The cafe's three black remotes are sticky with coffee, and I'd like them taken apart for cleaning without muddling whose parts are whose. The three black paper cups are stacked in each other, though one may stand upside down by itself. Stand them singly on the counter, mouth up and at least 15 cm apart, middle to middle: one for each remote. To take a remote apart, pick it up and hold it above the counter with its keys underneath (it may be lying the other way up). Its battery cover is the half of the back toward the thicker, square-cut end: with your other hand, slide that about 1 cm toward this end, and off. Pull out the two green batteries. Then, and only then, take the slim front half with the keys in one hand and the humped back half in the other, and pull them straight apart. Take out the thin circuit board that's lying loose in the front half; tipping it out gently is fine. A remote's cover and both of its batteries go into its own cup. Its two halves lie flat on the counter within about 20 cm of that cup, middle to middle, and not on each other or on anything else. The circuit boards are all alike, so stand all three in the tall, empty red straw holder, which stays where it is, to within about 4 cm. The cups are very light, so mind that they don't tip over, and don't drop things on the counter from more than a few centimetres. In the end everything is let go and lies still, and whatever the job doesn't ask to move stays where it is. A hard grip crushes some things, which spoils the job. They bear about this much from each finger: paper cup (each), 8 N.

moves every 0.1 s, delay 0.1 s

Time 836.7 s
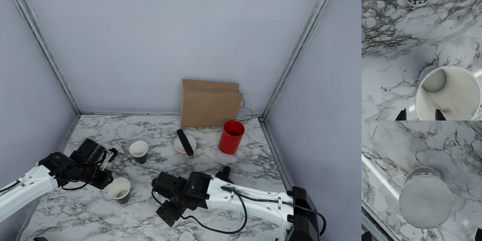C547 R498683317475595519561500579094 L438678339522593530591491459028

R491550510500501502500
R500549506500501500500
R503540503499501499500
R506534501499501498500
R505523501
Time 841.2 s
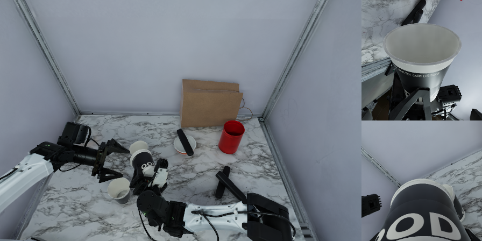C547 R476658342468511594578559520071 L460650340593537500531421554094

hold
hold
hold
L511501506502498501500
L522500511505497500500
L536506511506497501500
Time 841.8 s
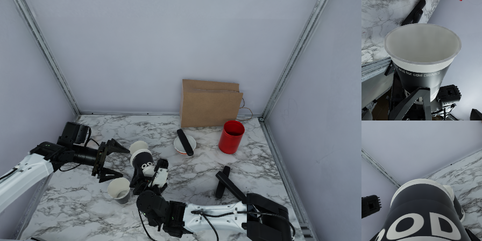C547 R476659342468511594578559520071 L461650341593537502530421554094

L546511510506498501500
L544516510504498502500
L537518511502498502500
L527517510501497502500
L521514507500498502500
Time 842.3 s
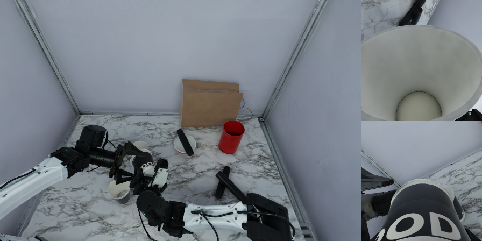C547 R476659342468511594578559520071 L475655340593538499533421551094

L514510505
L510506505
L507504506502497501500
L506503505502498501500
L506504504
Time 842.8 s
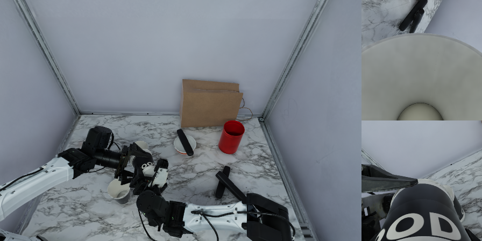C547 R476659342468511594578559520071 L477657341592538499533421552094

L505504503
L505504503
L503503503
L501502502
hold
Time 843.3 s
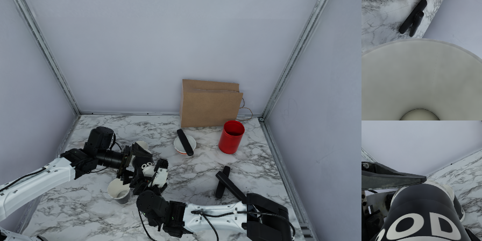C547 R476659342468511594578559520071 L479658342592539501533421551094

hold
hold
hold
L500500499500500500478
L500500499500500500478
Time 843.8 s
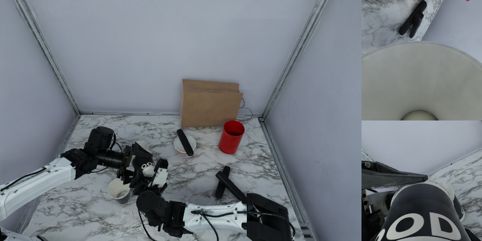C547 R476659342468511594578559520071 L478658342592539501533421551087

L500499499500500500485
L500498500
L500498500
L500497500
R500500500500500500515 L500498500
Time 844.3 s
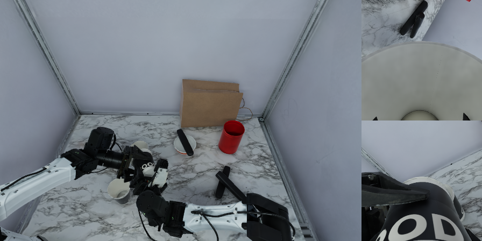C547 R476659342468511594578559520071 L478658342592540501533421552073

R500500500500500500515 L500498500
R500500500500500500510 L500498500
L500498500
L500498500
L500498500
R508499485500502500500 L500498500
R516498470500503500500 L500498500
R522495451 L500498500
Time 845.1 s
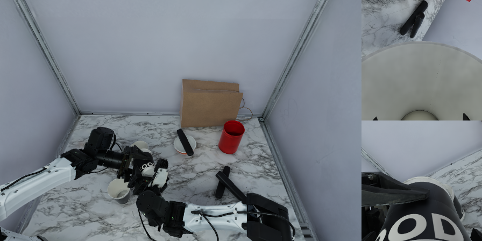C547 R477662338468512594580557520085 L478658342592540501533421552073

R525487438 L500498500
R532477450501502505500 L500498500
R540476468501503506500 L500498500
R553484482501505504500 L503505502513500504500
R558489485501505503500 L506511505527499509500
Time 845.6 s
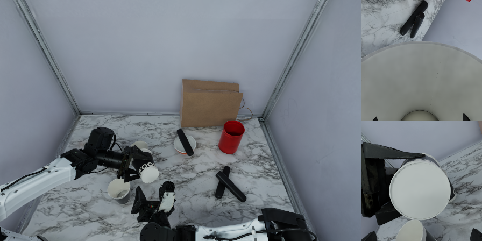C547 R486659322465512593579558522085 L478658342592540502534421551073

R548491482501502502500 L510518503541500514500
R537490481501499503500 L512523501550501518500
R523492499501493500471 L512525499555501519500
R518498518502488495471 L512524501557501519500
R523505538504483490480 L511522503558500518500
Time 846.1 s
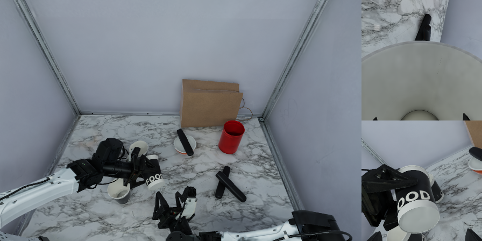C547 R500659321460514591579555526057 L486669336582553521554416502073

R530509552505480486500 L511519506559500517500
R538512550506478485500 L511515507559499516500
R539511541506476485500 L511512508559499515500
R540512529506475486500 L511512508559499515500
R540513521506474485500 L510516508558498515500
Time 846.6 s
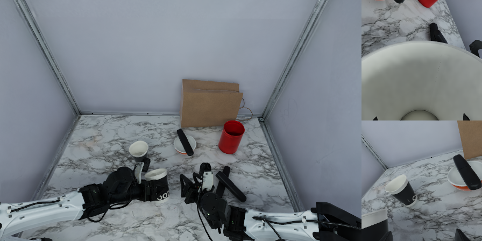C547 R522669344451523584584538538056 L492679331575548546567445450073

R543514512505475486500 L507521507554498515500
R544515505505475486500 L504520506550498514500
R544517495505475486500 L501517507544498511500
R544521488504475485500 L499514507538498509500
R543523480503476486500 L497515506527498506500
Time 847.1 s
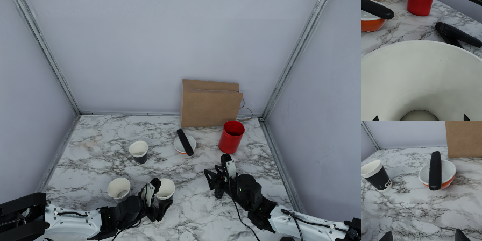C547 R544676350443530577582525551056 L495693329570537561570486429073

R541523475502476486500 L496516505518498504500
R537522469502476487500 L495516505510498502500
R534522465502476488500 L493518504505498502500
R531521462502477489500 L493513503503498502500
R529520460501479490500 L493507503503498501500
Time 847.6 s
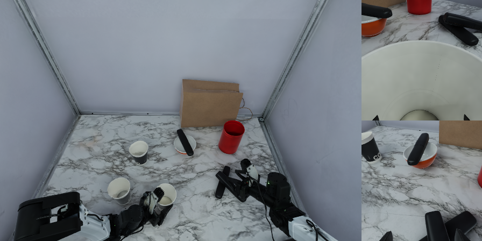C547 R565682345438538568577513563056 L495700329568534565569498428073

R524516463502481491500 L494503503503498500500
R520512466503483492500 L493504503502498501500
R515505476504488494500 L493505502502497501500
R513496487506492495500 L492506502501497502500
R504489494507493497500 L493505502501498502500
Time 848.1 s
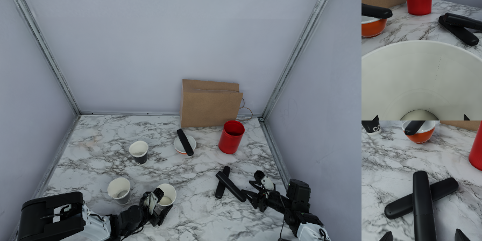C547 R578688337437545563573505569056 L494701329568533566570499428073

R499488498507493498500 L496503502
R495489498505493500500 L497502501
R496490499504495500500 L498502501
R497489500504496501500 L499502500
R497489501505497501500 L499502500
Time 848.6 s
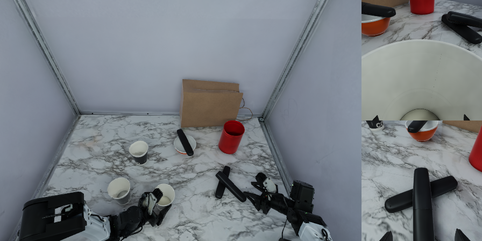C547 R578687336435544562570503571056 L493701329567532566570500429073

R498491501504497501500
R498494501503498500500 L499502500
R499495501
R500498501
hold
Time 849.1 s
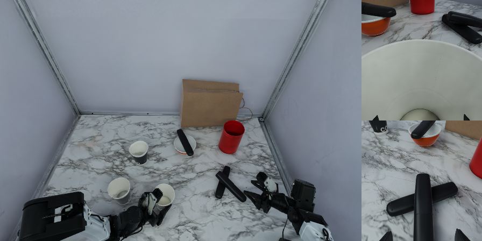C547 R578685336434542562569501573056 L493701329567532567570500429073

hold
hold
hold
R500502508503502499500 L500502500500500500522
R500504515506503498500 L500502500500500500522
R497512519507503497500 L500501500500500500515
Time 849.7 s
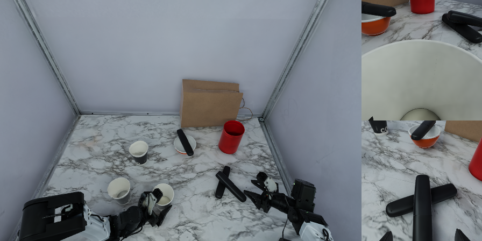C547 R577683338433539563568496573056 L493702329567533566570501429093

R494524519504504498500 L501498500
R493533516501505499500 L501497500
R493531516502505499500 L501497501
R494527515503506499500 L493494495500499500500
R494524514503505499500 L484491489500498501500
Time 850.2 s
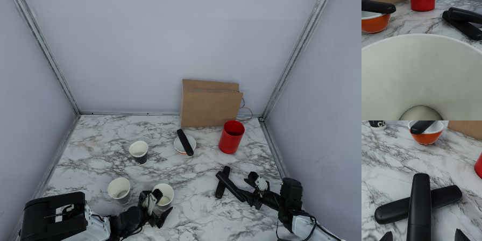C547 R572696343433541561567498575056 L492703329566535567571502429094

R494521511503505499500 L475484480
R495520508501505499500 L472472474500498499500
R497517504500505499500 L478464474501499496500
R498515502499504499500 L482465477501500494500
R500513499498504500500 L489479487500499495500
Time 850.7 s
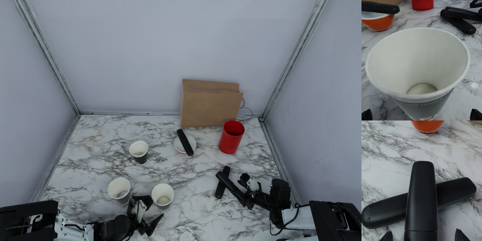C547 R570703345433543561567498575056 L484694320567533566569503428094

R500514496497503500500 L492493494
R500511495497504500500 L496500499
R501508494497503500500 L498500500
R501505494498503500500
R502505494498503500500 L500498499
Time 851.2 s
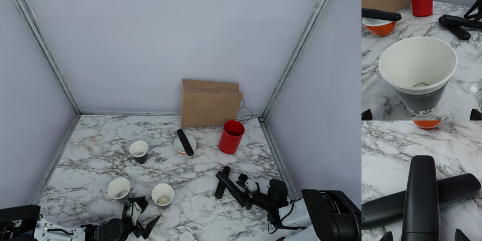C547 R569706345433543560567499575056 L482692318567532567570502429094

R502505494498504500500 L500498499
R502505494497504500500 L500497499
R501505495497503500500 L500497500
R501503498 L500497500
L500497500
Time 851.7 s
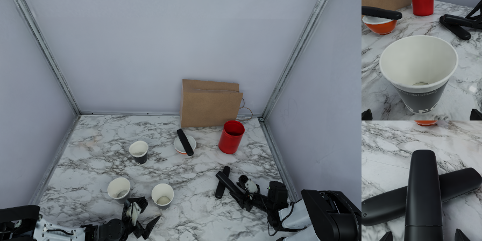C547 R569707344435544561569500573056 L482692318567533567571501429094

hold
hold
hold
hold
hold
R499500500500500500460
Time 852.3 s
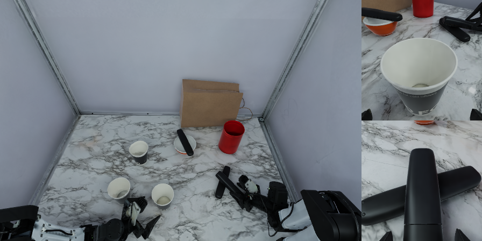C547 R570707344435545562569500572056 L482692318567532567571500429094

R499500500500500500460
R500500500500500500460
R500500500500500500467
R500500500500500500467
R500500500500500500467
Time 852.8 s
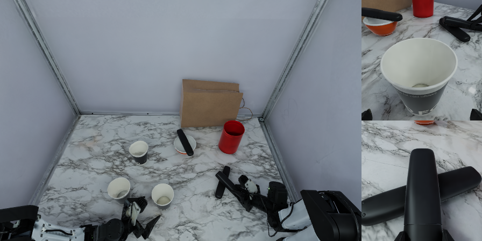C547 R570707344435545562569500572033 L482692318567532567571500429094

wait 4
R500501494495500500490 L496504495498506507460
R500502488490499500490 L492508490495512512460
R499493487489499500490 L487499488493518514471
R498484488490498501490 L484493488492522515495
R490469496493493501490 L481487489492525515500
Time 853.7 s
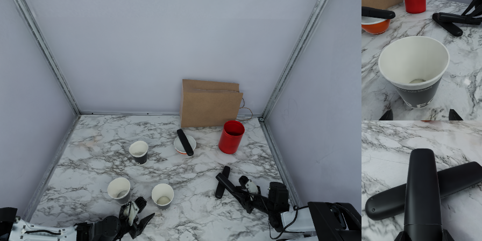C547 R570705340435548559569504572033 L479688317571538559563502423051

R482457503496489500490 L483484486491528514500
R463446507498483500490 L486476486491530513500
R448441507500479500490 L489468486491532511500
R436443505499476500490 L488461489491533510500
R434445507499477500490 L487458491491534509500
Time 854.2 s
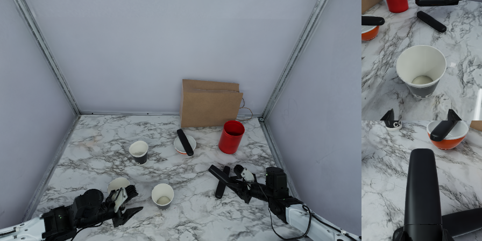C547 R552682344423546543550502587033 L470671320580549536540502408051

R433450508498478500490 L488458494491533508500
R432454508498479500490 L490459496492532507500
R433456507498479500490 L493465498491530507500
R434457506498480500490 L494469500491527506500
R437458506499480500490 L496470504492524504500
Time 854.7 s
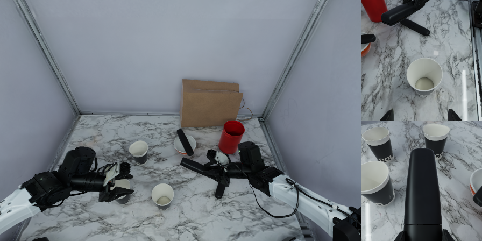C547 R524666348414548519524503597033 L467653327581557513515500401051

R439459503499480501490 L497471507493522503500
R446463502500481502490 L502468519495516501500
R452467501501483502490 L506466529496510499500
R463471501502486502490 L512470536496506497500
R470473501503488503490 L515476539497504496500
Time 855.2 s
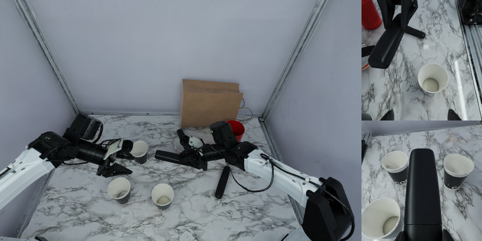C547 R504656352412547504506504600033 L469641341580560504504501400051

R483479499503492503490 L516486535496504496500
R492484497503494503490 L516492530497503496500
R497487495503495503490 L510496517496503496500
R498487496503495503490 L506495506496503496500
R497486496503495503490 L502494500497503496500
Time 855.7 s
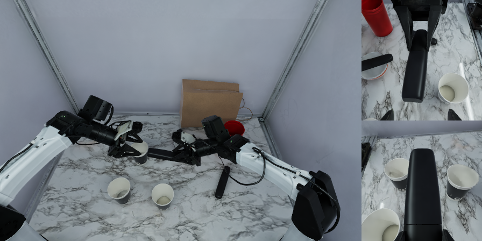C547 R501655352412547502504504600033 L473640350580560504504501400051

R497487496503495503490 L502493499497503496500
R497487497503496503490 L502494499497503496500
R498490499502497502490 L502494500497503496500
R499494499 L502495500497503496500
R500498500 L501498500498502497500
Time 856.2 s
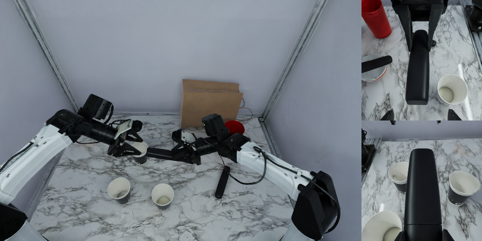C547 R501651351411545499499501600033 L473638351582558501502499400051

hold
R500503501
R500502501
R500502501
hold
